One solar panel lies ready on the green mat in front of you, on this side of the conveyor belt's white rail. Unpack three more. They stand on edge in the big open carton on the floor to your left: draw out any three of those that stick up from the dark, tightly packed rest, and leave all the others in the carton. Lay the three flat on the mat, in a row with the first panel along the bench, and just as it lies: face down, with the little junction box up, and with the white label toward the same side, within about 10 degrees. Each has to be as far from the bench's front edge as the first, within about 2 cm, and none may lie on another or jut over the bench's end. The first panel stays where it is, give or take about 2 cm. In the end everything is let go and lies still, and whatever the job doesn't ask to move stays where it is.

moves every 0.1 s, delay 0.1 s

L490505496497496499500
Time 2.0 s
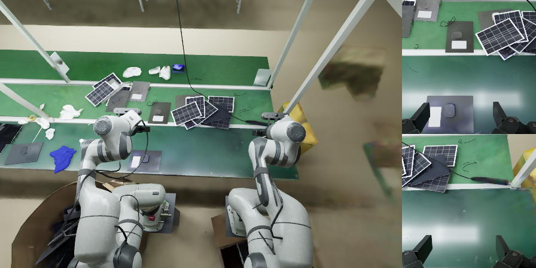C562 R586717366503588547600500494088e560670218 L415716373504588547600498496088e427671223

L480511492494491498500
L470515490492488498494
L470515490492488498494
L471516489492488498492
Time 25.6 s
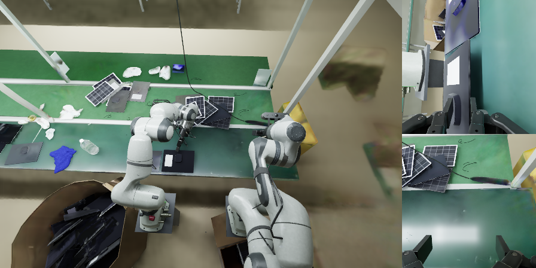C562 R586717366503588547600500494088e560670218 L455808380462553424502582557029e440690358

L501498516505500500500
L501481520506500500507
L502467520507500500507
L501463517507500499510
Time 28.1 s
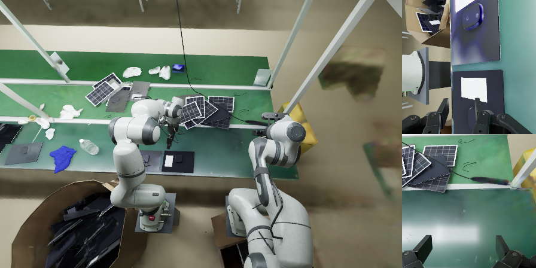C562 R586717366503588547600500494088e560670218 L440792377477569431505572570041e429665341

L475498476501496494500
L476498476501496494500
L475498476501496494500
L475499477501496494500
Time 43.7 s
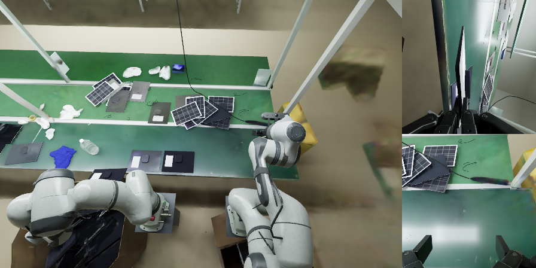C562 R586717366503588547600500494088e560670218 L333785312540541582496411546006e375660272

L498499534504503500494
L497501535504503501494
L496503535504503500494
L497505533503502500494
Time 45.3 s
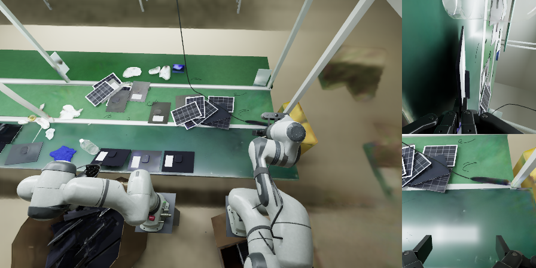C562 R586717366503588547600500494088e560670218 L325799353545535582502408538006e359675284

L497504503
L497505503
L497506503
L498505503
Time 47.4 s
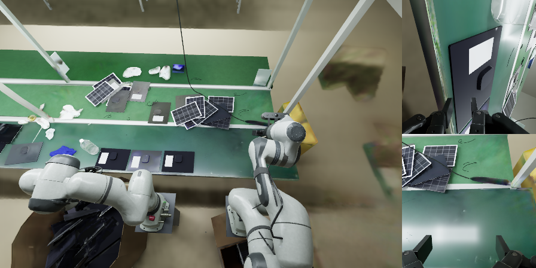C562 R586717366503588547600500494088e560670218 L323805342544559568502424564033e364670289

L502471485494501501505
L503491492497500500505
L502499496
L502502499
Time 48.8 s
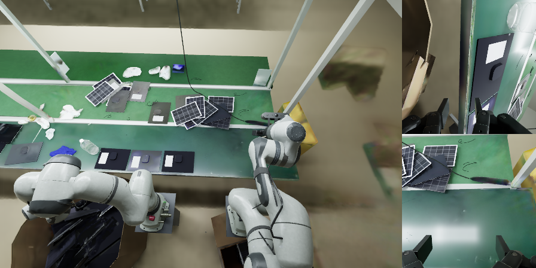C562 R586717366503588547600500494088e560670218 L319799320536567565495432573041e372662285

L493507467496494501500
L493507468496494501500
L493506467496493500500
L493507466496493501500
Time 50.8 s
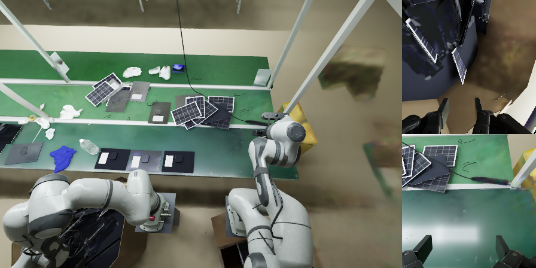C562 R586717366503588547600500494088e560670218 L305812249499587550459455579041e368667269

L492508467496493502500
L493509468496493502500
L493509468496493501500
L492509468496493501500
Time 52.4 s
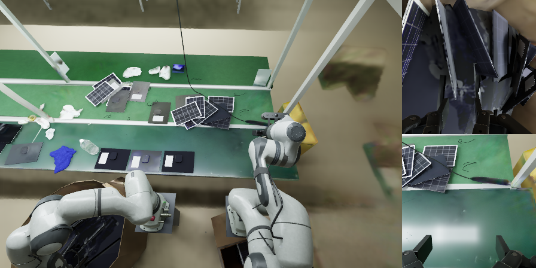C562 R586717366503588547600500494088e560670218 L294832195478596519430470565041e358689255

L495512490498496501500
L496512493498495501500
L497515493498496501500
L496513494498497501500
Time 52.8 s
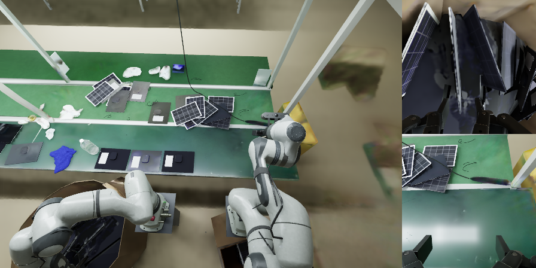C562 R586717366503588547600500494088e560670218 L293838191476596514427472562041e356694253

L496508494499497501500
L497507496
L498507496499498501500
L498507496
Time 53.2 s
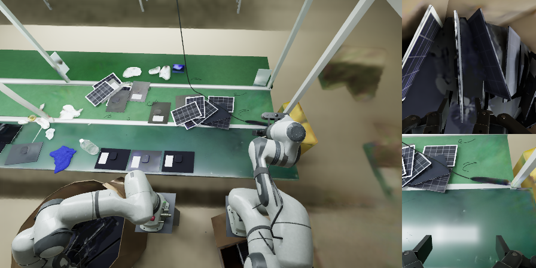C562 R586717366503588547600500494088e560670218 L292841189475596512425473560041e355698253

L498507497499498501500
L498506498
L498504498
hold
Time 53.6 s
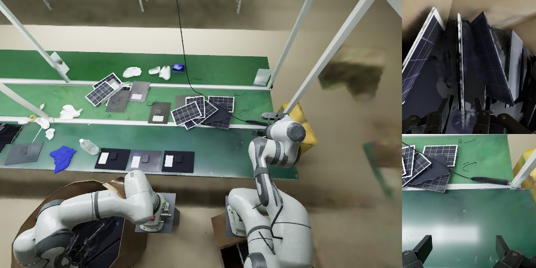C562 R586717366503588547600500494088e560670218 L291844188474596510424473559041e354700252

hold
hold
hold
hold
hold
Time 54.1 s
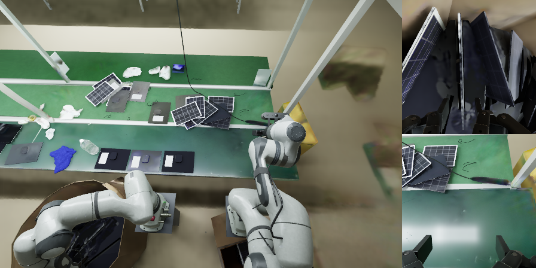C562 R586717366503588547600500494088e560670218 L291844188474596510424473559041e354701252

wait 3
L497514500
L494525500500500499500
L493530499
L495515499
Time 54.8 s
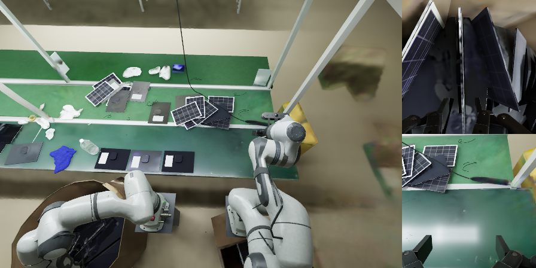C562 R586717366503588547600500494088e560670218 L290851188474596510424473559041e353705251

L495508499
L496509500
L496514501
L497512500
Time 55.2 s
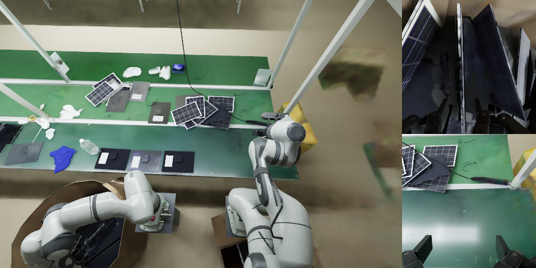C562 R586717366503588547600500494088e560670218 L288856188474596510424473559041e353711250

L496506499
L497505500500500500479
L498507501500500499479
L498508501500500499482
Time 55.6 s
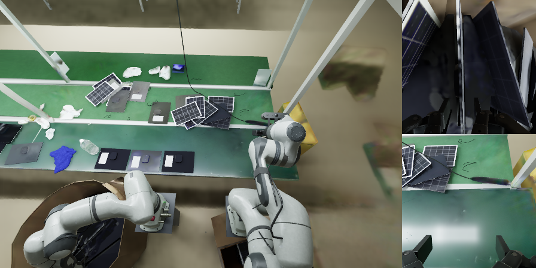C562 R586717366503588547600500494088e560670218 L287859188474596510423473559033e352715249

L497507500500500500491
L499503499500500500480
L500500499500500500481
L500499500500500500483
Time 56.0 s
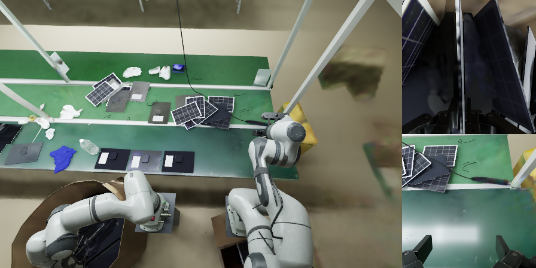C562 R586717366503588547600500494088e560670218 L287862188475596510423474558012e352718249

L500499501500500500493
L500499500500500500494
L500499500500500500494
L504489500500500500494
L508478500
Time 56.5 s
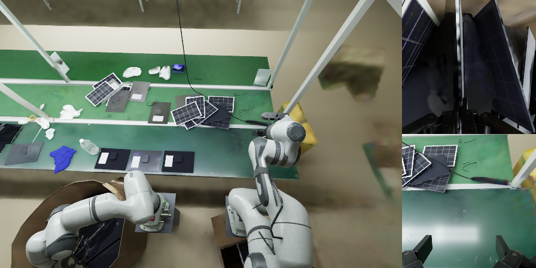C562 R586717366503588547600500494088e560670218 L287861188475596510423474558006e352716249

L515460501
L519452502
L521447508
L520446511
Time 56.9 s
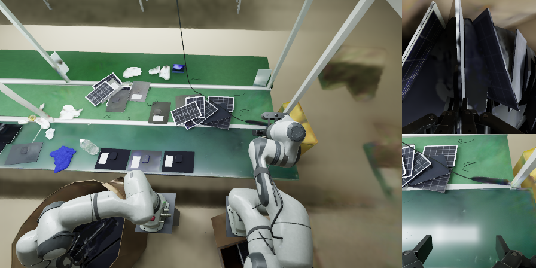C562 R586717366503588547600500494088e560670218 L292845188474596510423473558006e355701252

L517446517
L515446518
L509469511
L504491503
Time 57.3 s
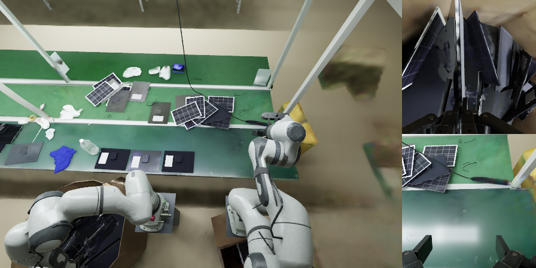C562 R586717366503588547600500494088e560670218 L298824194474596510423473558006e360682258

L501506498
L498503498
L497497499
hold
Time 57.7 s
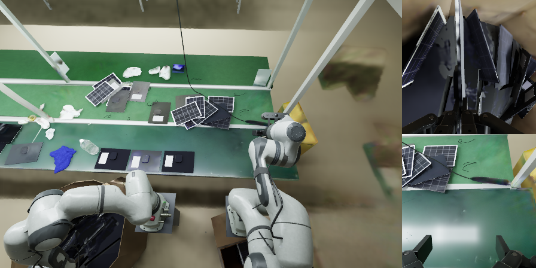C562 R586717366503588547600500494088e560670218 L298823194475596510423474559006e361680259

L501501501
hold
hold
hold
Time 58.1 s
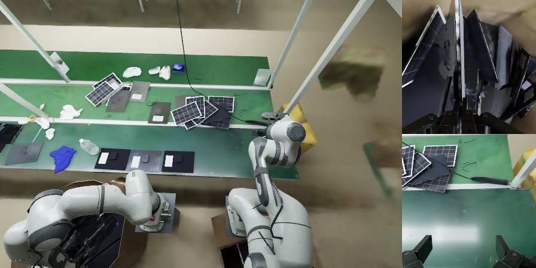C562 R586717366503588547600500494088e560670218 L298823194475596510423473558006e361679260

hold
L505495513499501498494
L510490526499502495494
L512488530499502495494
L512488528499502495494
L514490526499501495494
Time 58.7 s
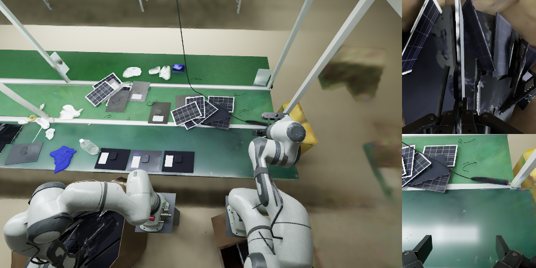C562 R586717366503588547600500494088e560670218 L301820204480597510424478561006e363675266

L514487531499501494494
L512485534499502495494
L515487532499502495494
L516488530499502495494
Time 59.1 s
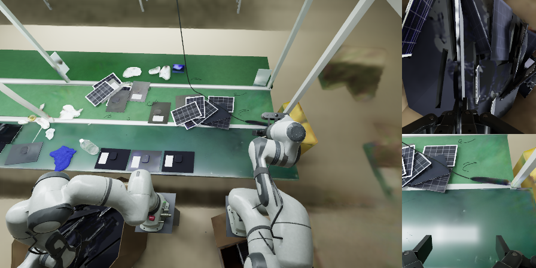C562 R586717366503588547600500494088e560670218 L305815217487599510424484563006e367668274

L515488530498502495494
L513487531498502495494
L515488530499502495494
L515487530499503496494
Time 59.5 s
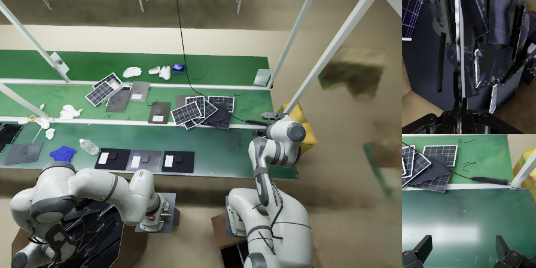C562 R586717366503588547600500494088e560670218 L310810230495600508426490566006e372662282

L516487530499503496494
L515487531498502496494
L516488531498502495494
L516488530498502496494
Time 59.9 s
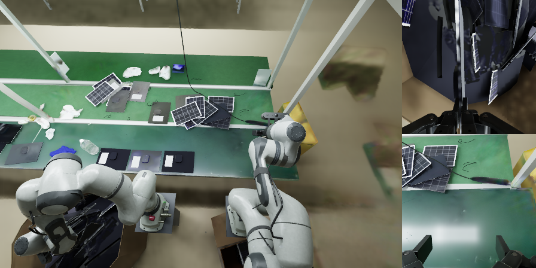C562 R586717366503588547600500494088e560670218 L315805243501600507428496569006e380656287

L516488529499502496494
L517488529498503496494
L517488529498503496494
L517488530498503496494
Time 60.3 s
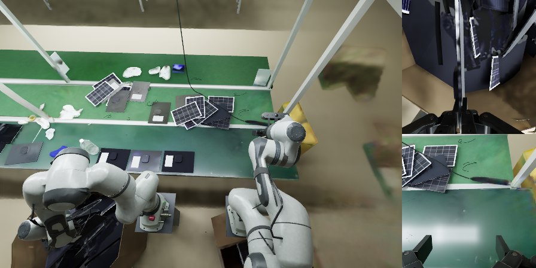C562 R586717366503588547600500494088e560670218 L321801255507600504431502572006e389651289

L518488529499503496494
L518488528498502496494
L517488529498502497494
L518489529498503497494
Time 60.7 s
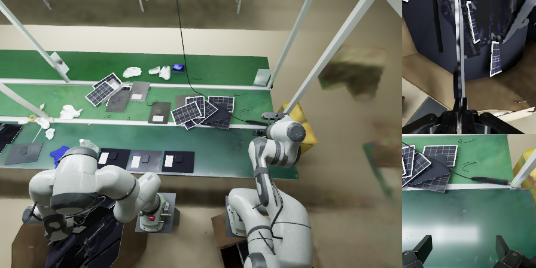C562 R586717366503588547600500494088e560670218 L327796268512599502434507575006e399647286

L519489528498503497494
L519489527497503497494
L520489528497503497494
L521490528497503497494
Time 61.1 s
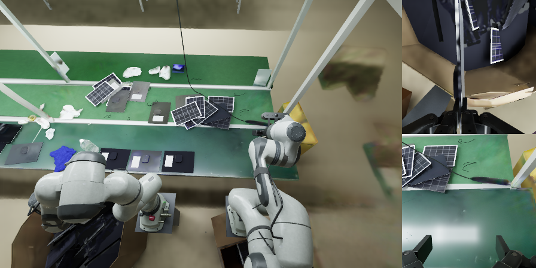C562 R586717366503588547600500494088e560670218 L334791280517599498439512578006e408644281

L521490528498503497494
L521489527497503497494
L522489527497503497494
L522490526497504498494
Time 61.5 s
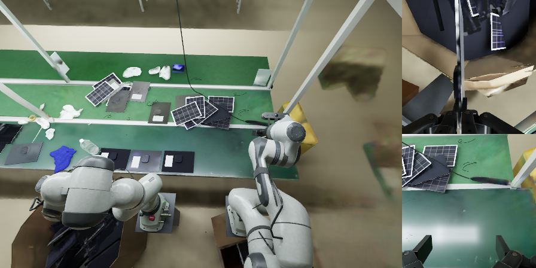C562 R586717366503588547600500494088e560670218 L342787292521598494443517580006e415643277

L523491526497504498494
L524491525497503498494
L524490525497503497494
L525490525496503498494
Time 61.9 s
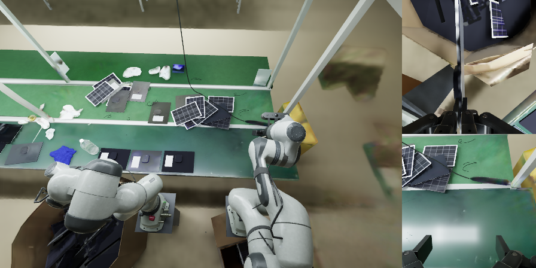C562 R586717366503588547600500494088e560670218 L351783303523597488448522583006e420643274

L526490525496503498494
L526491525497504498494
L527492522497503497494
L527492522496503498494
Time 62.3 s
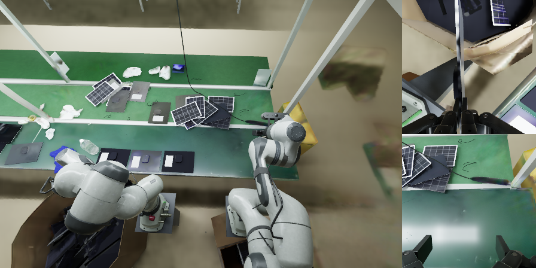C562 R586717366503588547600500494088e560670218 L360780313525595482454528584006e423643273

L528491523496504498494
L528491522496504498494
L529492520496503498494
L528492520496503499494
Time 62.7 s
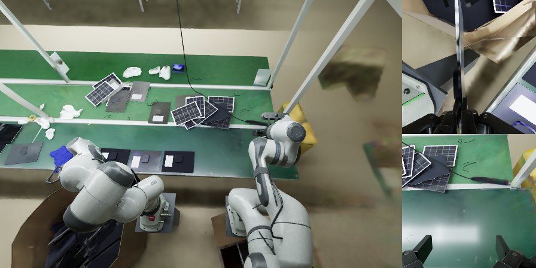C562 R586717366503588547600500494088e560670218 L371776322526593475459534585006e424643273

L530492521496503499494
L530492519495503498494
L530492518495503498494
L530493518495503498494
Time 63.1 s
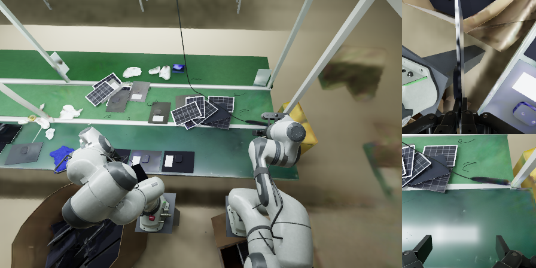C562 R586717366503588547600500494088e560670218 L383773331527591468464540584006e425643275

L531494518495504498494
L531494517495504499494
L531494517495503499494
L533494515495503499494
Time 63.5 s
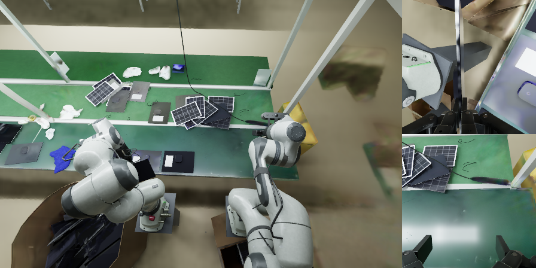C562 R586717366503588547600500494088e560670218 L395771338526588461470546584006e424642279

L532495515495503498494
L533496515495503499494
L533495514495503499494
L533495513494503499494
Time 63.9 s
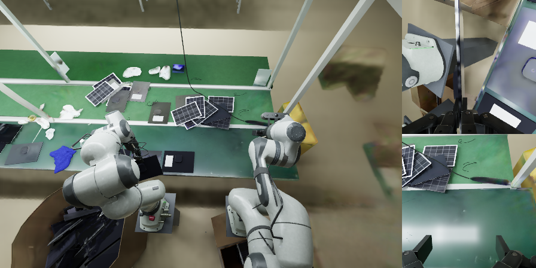C562 R586717366503588547600500494088e560670218 L408769345525585454475552582006e424642285

L533496513494503499494
L533497512494503499494
L534496512495503499494
L535496511495503499494
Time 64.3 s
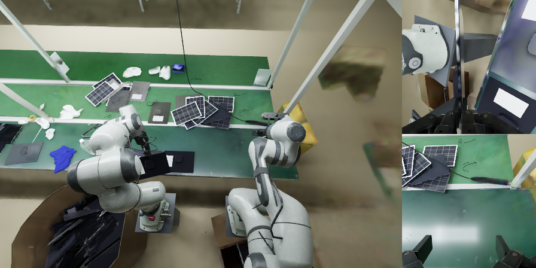C562 R586717366503588547600500494088e560670218 L421768351524581446479558579006e424643293

L534497511494503499494
L535498510494503499494
L535498510494503499494
L534497509494503499494
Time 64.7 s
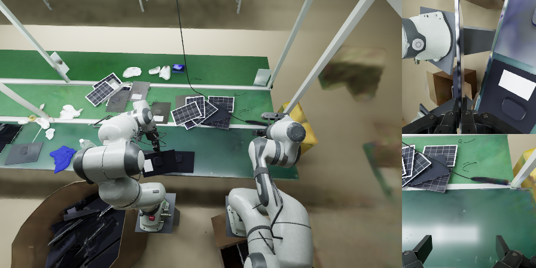C562 R586717366503588547600500494088e560670218 L435767356522577440484564575006e425644301

L534498508494503499494
L535499509494502499494
L535499508494502499494
L535499508494503500494
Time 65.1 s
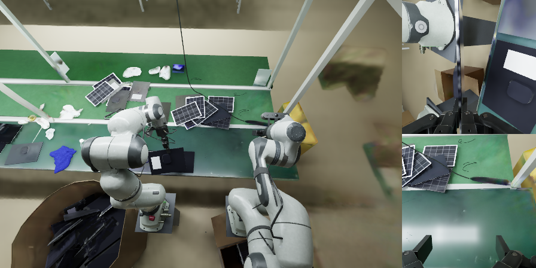C562 R586717366503588547600500494088e560670218 L449767360520572433488569571006e426646311

L535500507494503500494
L535500506494503499494
L534501506494502499494
L535501506494502500494
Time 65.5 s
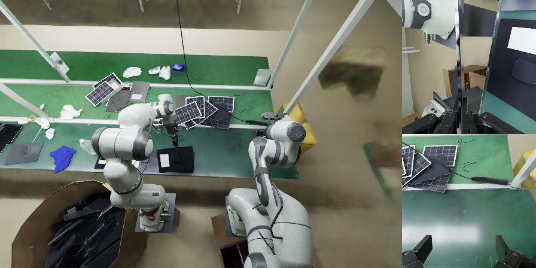C562 R586717366503588547600500494088e560670218 L463768363517566427492575566006e429651321

L536501506494503500494
L536502505494503500494
L535503505493502499494
L535504505493502499494
